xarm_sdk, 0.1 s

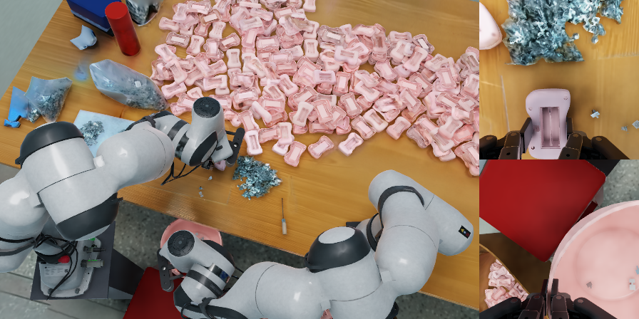R -86 88 -64, -9 -3 -100, 97 21 -9, 7. L 275 34 32, 1 -1 -100, -95 31 -1, 43. Camera -264 -29 1292, 39 -2 -92, -2 -100 1
right.set_servo_cartesian([-86.2, 87.6, -63.8, -174.7, 0.6, 102.1])
right.set_gripper_position(65)
left.set_servo_cartesian([275.4, 34.1, 32.1, -179.4, -0.2, -108.2])
left.set_gripper_position(405)

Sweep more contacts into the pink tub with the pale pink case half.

right.set_servo_cartesian([-85.0, 89.4, -66.6, -175.0, 0.7, 102.0])
right.set_gripper_position(0)
left.set_servo_cartesian([277.6, 27.5, 19.7, -180.0, 0.4, -108.3])
left.set_gripper_position(541)
